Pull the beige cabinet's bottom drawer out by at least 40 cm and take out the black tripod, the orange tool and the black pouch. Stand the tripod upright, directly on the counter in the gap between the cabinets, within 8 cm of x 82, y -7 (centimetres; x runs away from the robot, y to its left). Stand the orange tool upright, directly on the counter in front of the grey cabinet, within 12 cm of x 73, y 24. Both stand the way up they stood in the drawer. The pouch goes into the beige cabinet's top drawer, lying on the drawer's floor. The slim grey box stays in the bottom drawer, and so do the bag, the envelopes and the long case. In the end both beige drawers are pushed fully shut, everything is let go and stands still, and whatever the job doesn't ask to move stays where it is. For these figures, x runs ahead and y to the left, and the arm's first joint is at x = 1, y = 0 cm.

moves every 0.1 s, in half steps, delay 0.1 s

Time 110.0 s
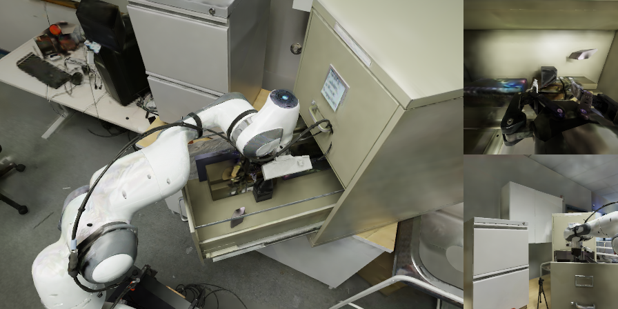C554 R532705373498600504404499474080e437636301

R502584506
R500578506
R500566506
R500554504
R500546504
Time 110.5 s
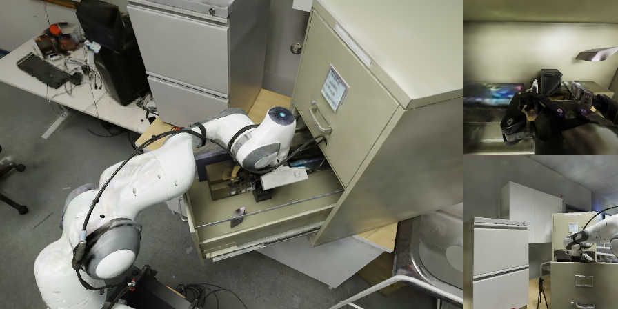C554 R532719374497600503404498473080e437637303

R502542504
R502532504
R502522504
R502514504504498496460
R502508504504498496460
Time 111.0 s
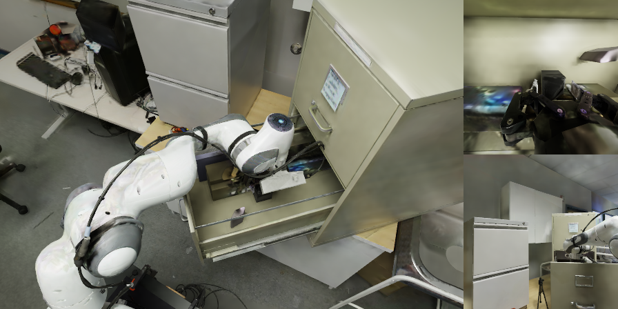C554 R532724374497600504404498473078e437637304

R500506502502498498460
R496502500502500500460
R496500500502500500460
R496502500502500500460
R496502500500500500460
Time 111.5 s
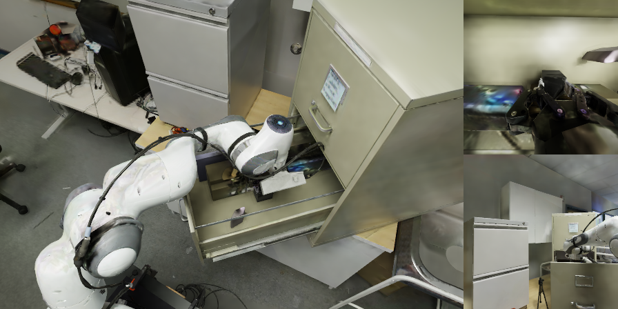C554 R532725375498600505404500472053e437637303

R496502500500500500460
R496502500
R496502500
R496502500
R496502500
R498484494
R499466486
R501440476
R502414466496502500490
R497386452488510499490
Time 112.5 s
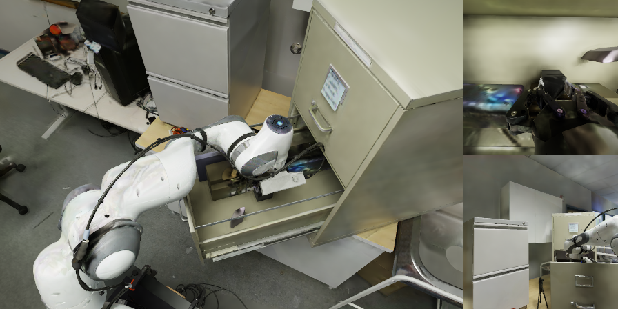C554 R532723374499600506404501472053e437636302

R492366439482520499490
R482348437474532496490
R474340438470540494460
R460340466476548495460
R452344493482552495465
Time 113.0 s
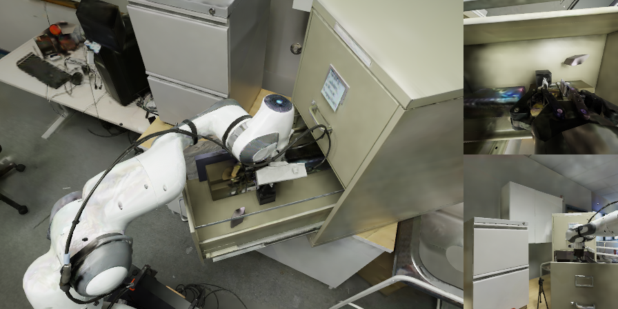C554 R529702366499600498401499483031e435633295

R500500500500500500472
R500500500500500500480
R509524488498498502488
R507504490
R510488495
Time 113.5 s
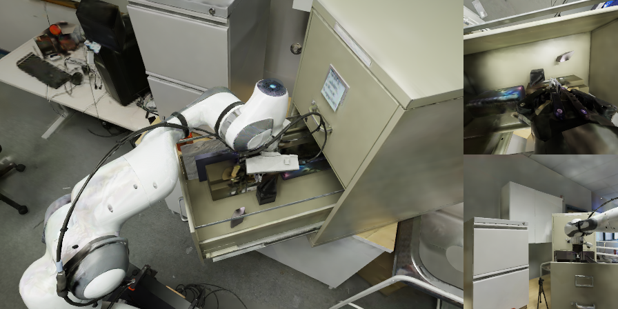C554 R524695367498600496400498491000e434632294

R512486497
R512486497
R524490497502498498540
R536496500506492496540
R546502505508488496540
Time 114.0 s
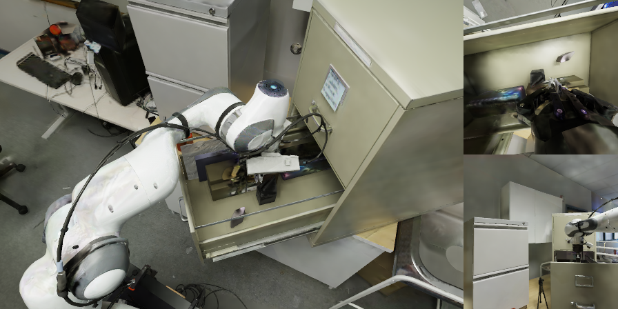C554 R525695367498600497401498490007e435632294

R550510507508484498540
R550518509508484498540
R552522509506484498540
R547530511504486498540
R541534512504486498535
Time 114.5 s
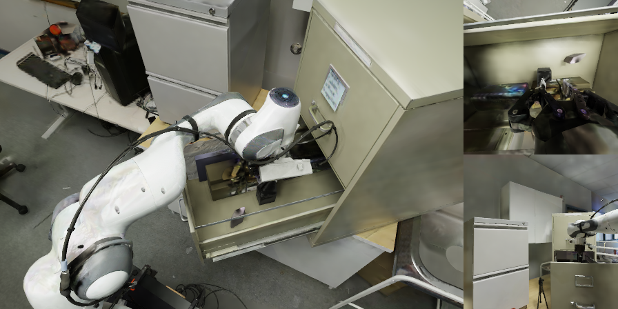C554 R532697367499600503402500481049e437633294

R533550512502490498527
R523564511500494498519
R515576509500496498510
R510584509
R506584506
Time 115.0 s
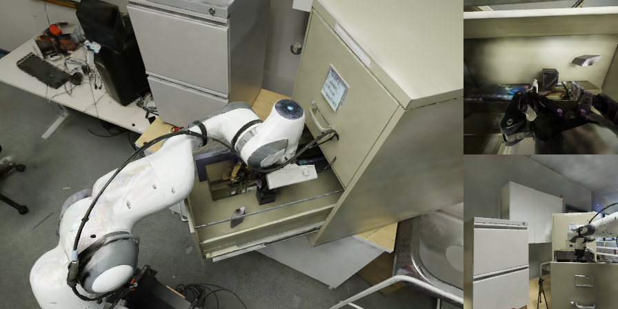C554 R536707369500600505403501476080e438635297

R504576504
R504556502
R506544502
R506538502
R506526500
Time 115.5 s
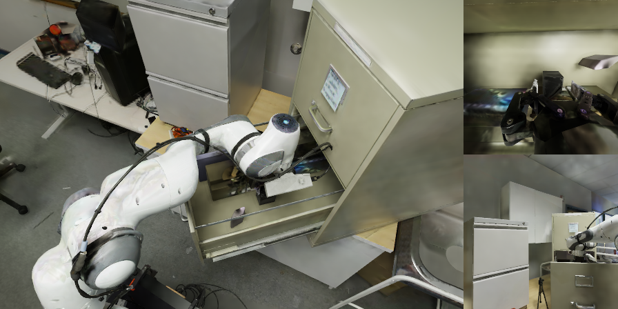C554 R536719369500600505403501476080e438635299

R506528500
R508526502
R508526502
R508522502
R508514500
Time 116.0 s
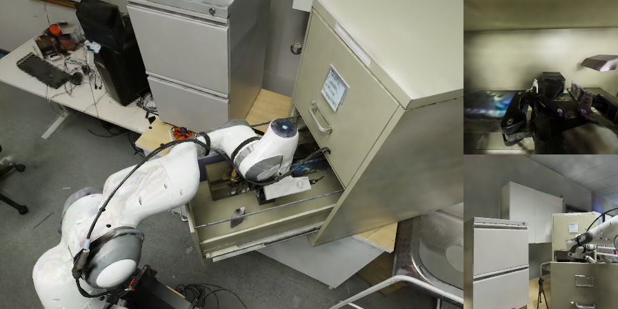C554 R536723369500600505403501476080e438636299

R508510500
R508506500500500500460
R508504500500500500460
R508504502500500500460
R508504502500500500460
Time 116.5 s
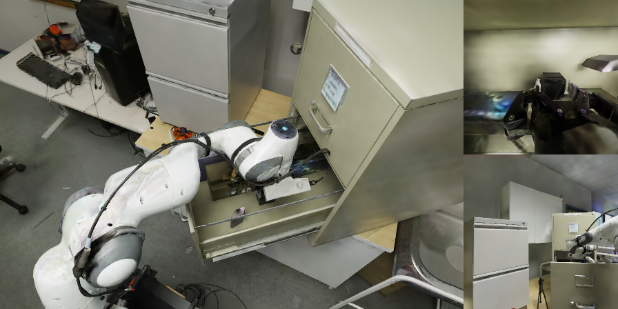C554 R536724369500600505403501476064e439636299

R508504502500500500460
R506508500498500500460
R504508500498500500460
R504506500498500500460
R504506500
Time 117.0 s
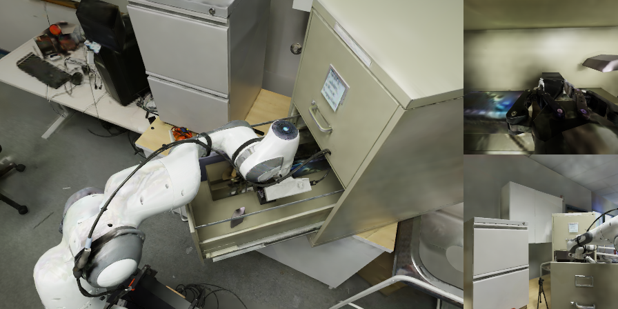C554 R536724370500600506403501476052e439636299

R504506500
R504506500
R504506500
R504502500
R504496500
R504490500
R502486498
R502486498
R500486498
R498486498
R498486498
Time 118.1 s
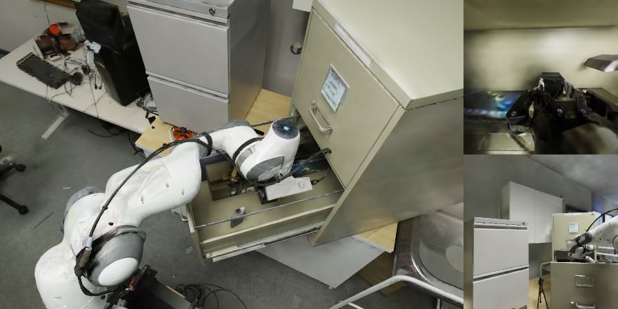C554 R537723370500600506403502476052e439636300

R496486498
R496486498
R494488496
R494490496
R496494496
R496496496
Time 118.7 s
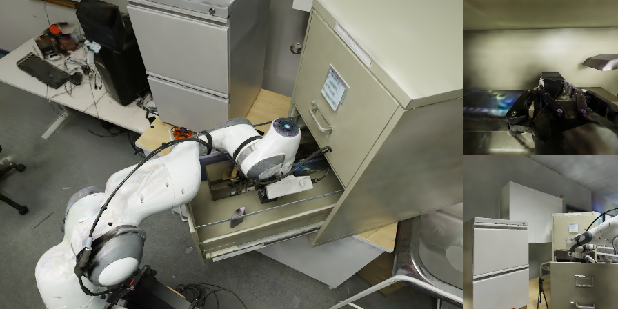C554 R537722370500600506403501476052e439636300

R498498496
hold
hold
R498480496
R496460496
R495432490496500498490
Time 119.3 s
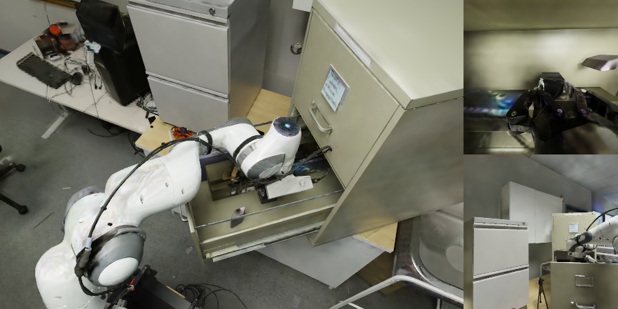C554 R537721370500600505403501475052e439636300

R493410484494502496490
R492392465485508489490
R489384451477514483490
R477374451473520478490
R465368456473522476490
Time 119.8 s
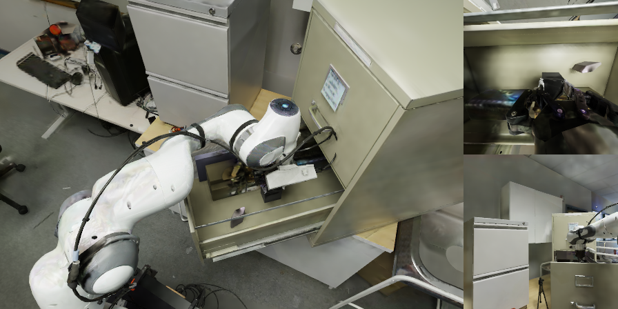C554 R537704363505600495403504477052e438634296

R445368489483524483490
R431372518495526488490
R421384551508526496490
R416396571514524501490
R413408589522522505490
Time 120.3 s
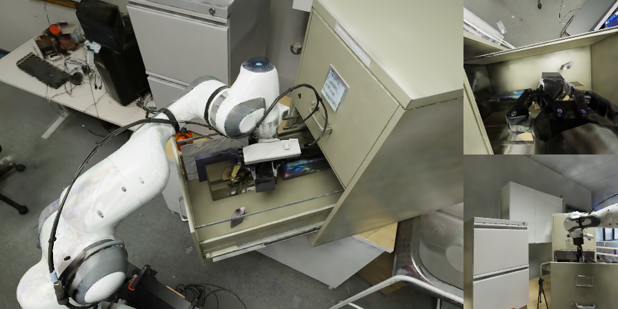C554 R526680363512599487401511491052e434631292

R408418603527522510490
R407422611529522512490
R409424613529522514490
R420434603525520512490
R432446596521518509490
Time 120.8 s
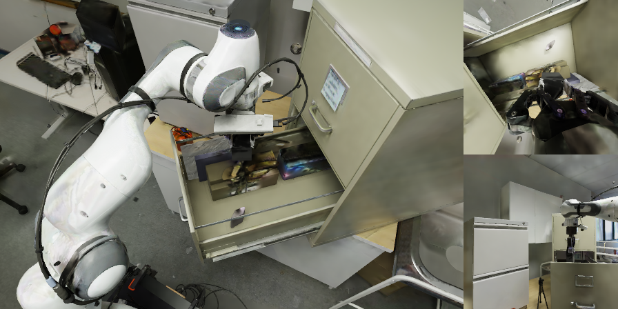C554 R509663379504600504400504504052e433632293

R441456589520516507490
R460472570514512507490
R456482569512516507490
R451486575512518507490
R441488585512522507490
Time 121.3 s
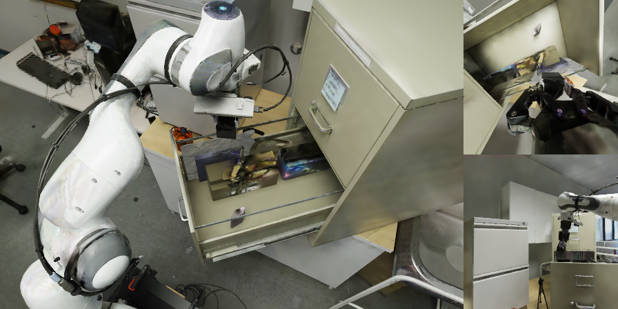C554 R499654391501599514401499513052e432633297

R452492571510518505490
R449504575508520504490
R449516581506524504490
R443524591506528504490
R455522581506522502490
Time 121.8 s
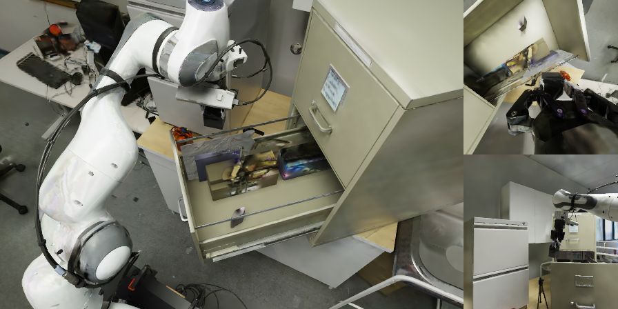C554 R488654400499599517403494524052e431634300

R457532582504524500490
R459542580502528500490
R455554583500532500490
R464546570500524500490
R466556566496524500490
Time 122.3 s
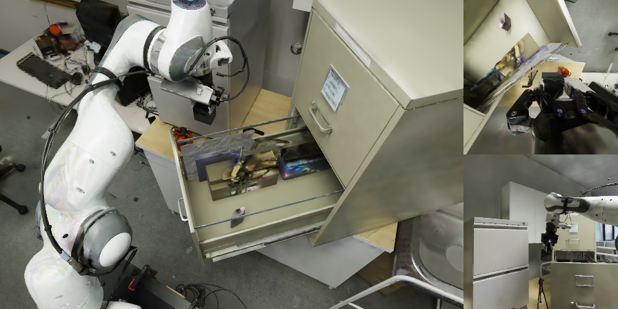C554 R479660410499599515408493539052e429636304

R468562564494528500490
R466570568492532498490
R472556560496524496490
R472560564494526496490
R472564564494528496490
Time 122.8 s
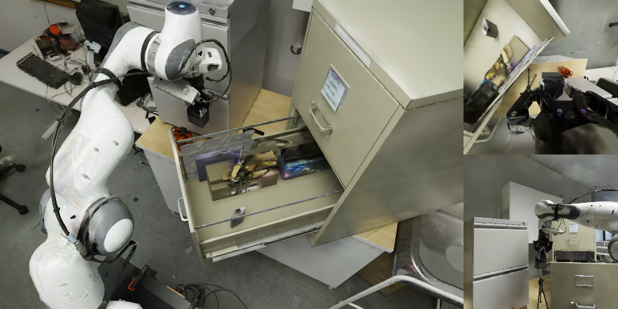C554 R472671418499600509415494552052e427639311

R468570566492532496490
R475558557494524496490
R475564557496526496490
R477570557496530498490
R477572557496532498490
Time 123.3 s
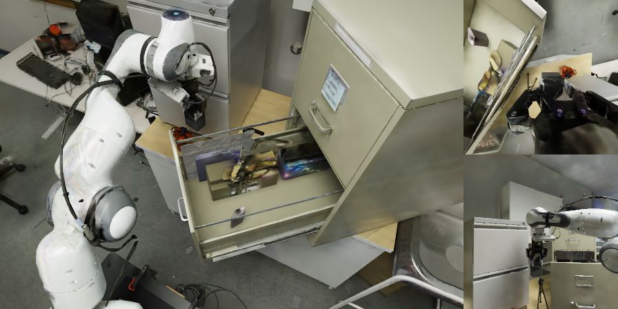C554 R468682424501600502424499565052e426644318

R481560553500526498490
R485556551502522498490
R487550547504520498490
R488544541504520498490
R488540539504518500490
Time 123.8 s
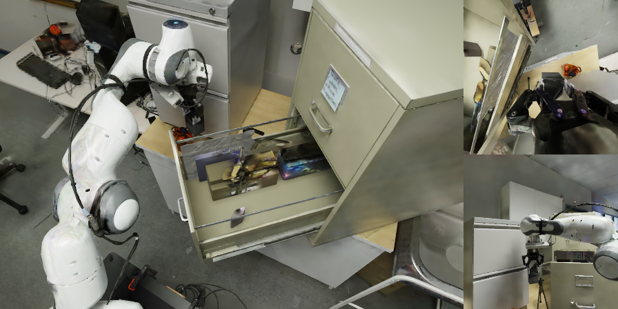C554 R466692429502600498434503575052e425648322

R486536535504514500490
R488532533506512500490
R488530533506512500490
R486528531506512500490
R486530529504510500490
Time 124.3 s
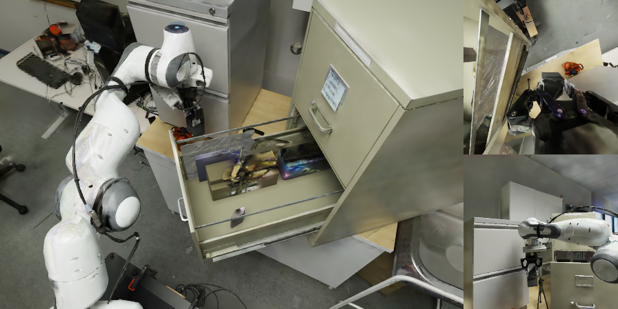C554 R465697431502600497440504580052e425650324

R486528529504510500490
R486524527506508500490
R488518525506506500490
R489514523506504500490
R487512521506504500490
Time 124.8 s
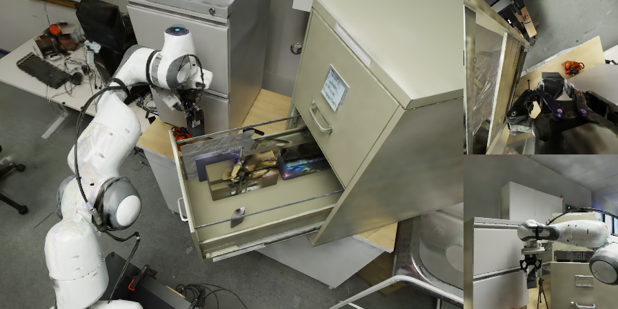C554 R465699432502600496443504582052e425651325

R487512521506504500490
R487512521506502500490
R489510517
R493508510
R500504504
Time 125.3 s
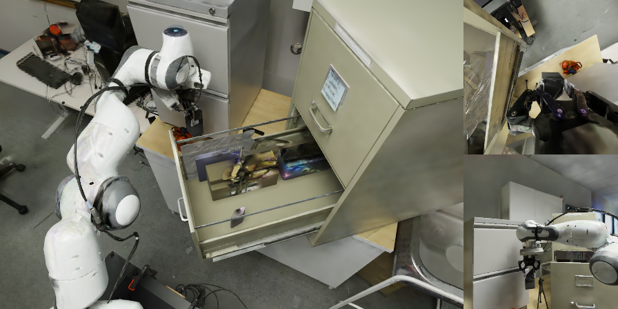C554 R463701435502600498443502582052e424651325

hold
R504498498
R504498498
hold
hold
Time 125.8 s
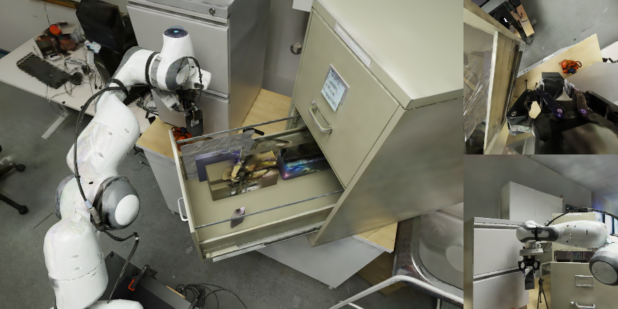C554 R464701435502600499444502583052e424651325

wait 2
R502528506500510500490
R503558512498522500490
R505580518498530500490
R511596519498534498490
R515600517500536496490
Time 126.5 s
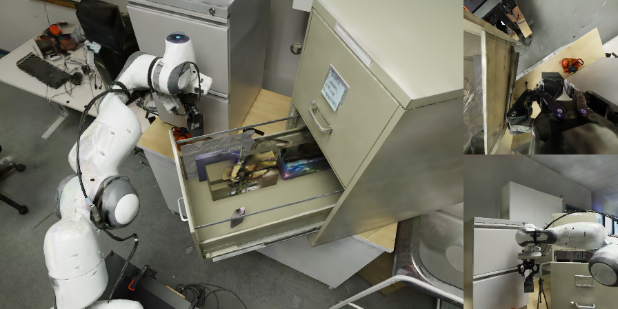C554 R464708437501600499452502588052e423652326

R517596513500536496490
R517592509502538498490
R519590509502538498490
R520588507502538498490
R520590507502536498490
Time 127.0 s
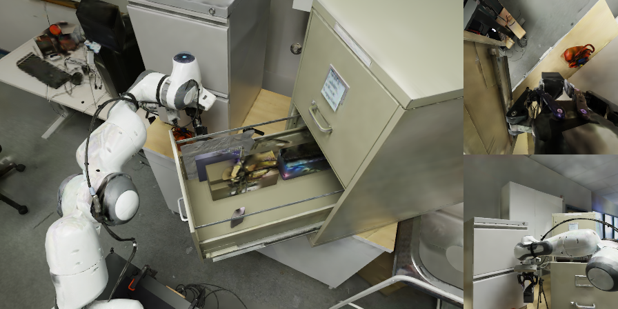C554 R468726440503600499473502596052e422655329

R519592509502536496490
R517586509502534496490
R516586507502530496490
R514586507502528498490
R510588505502522498490
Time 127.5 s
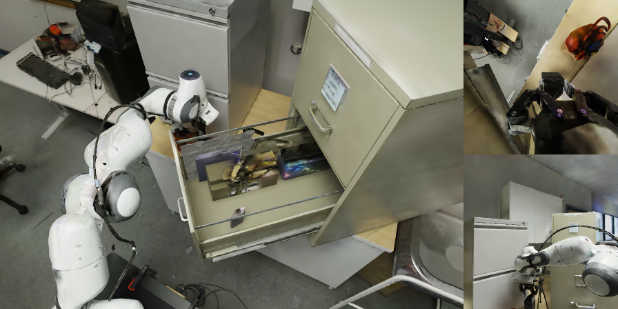C554 R472743441505600499493501600052e421658332

R508588504502516498490
R502578502500510500490
R498568502
R494552504
R492542504
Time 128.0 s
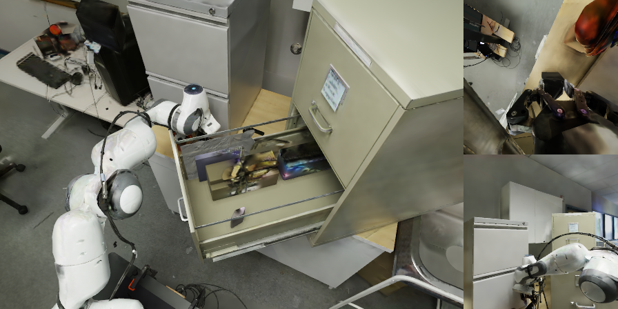C554 R474758441507600499501501600052e421663335

R492526504
R492514504
R492510504
R492510502
R492510502502500502528
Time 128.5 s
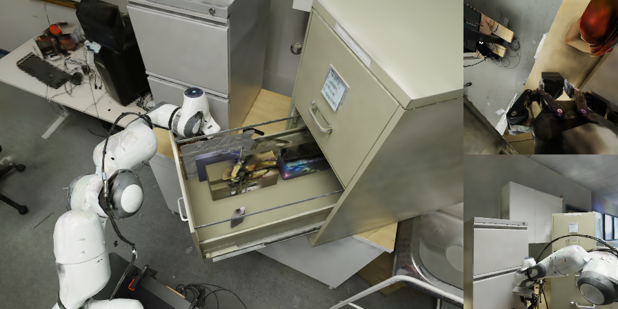C554 R474761441507600499502501600052e421664336

R492510502502500502528
R490510501500500502528
R492508500500500502522
R498502500500500502513
R504498498500500502505
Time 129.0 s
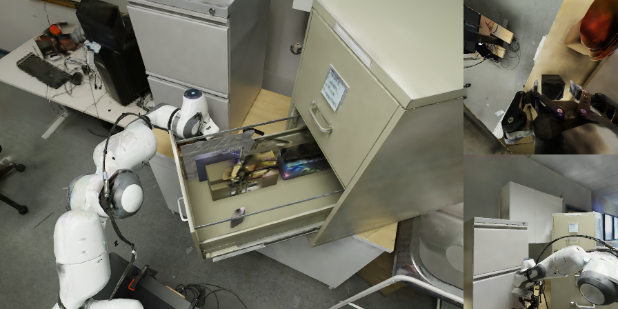C554 R472763442506600500502500600078e421664336

R506496498
R504496498
R500494500
R496494502
R496494502
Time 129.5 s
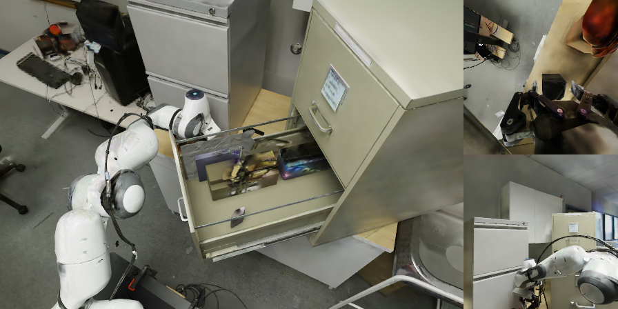C554 R473763442505600500502500600080e422664336

R498496500
hold
R500474496
R498450496
R496420496
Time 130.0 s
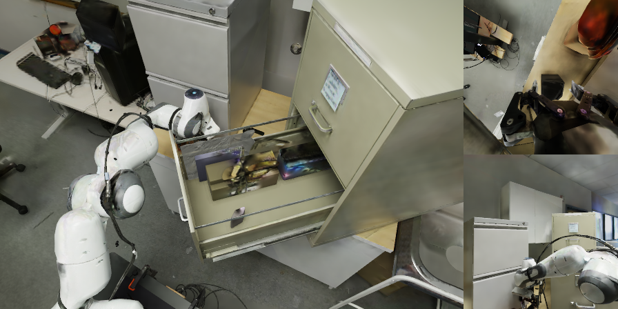C554 R473761443505600501502499600080e422663335

R492398492
R487384489
R483380487
R471376488496504498500
R459376488494504498500
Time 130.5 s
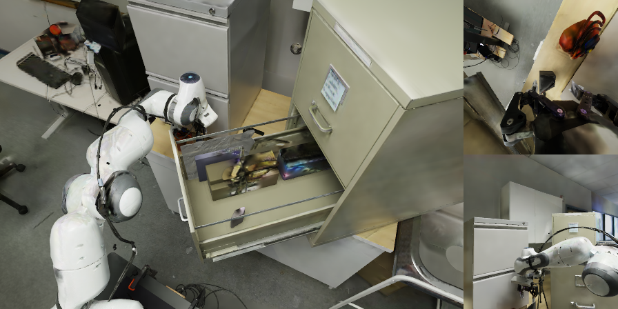C554 R471742443505600502500498600080e422658332

R455388489494504498500
R452402491494504498500
R468440492494504498500
R485474491494504498500
R494500492494504498500
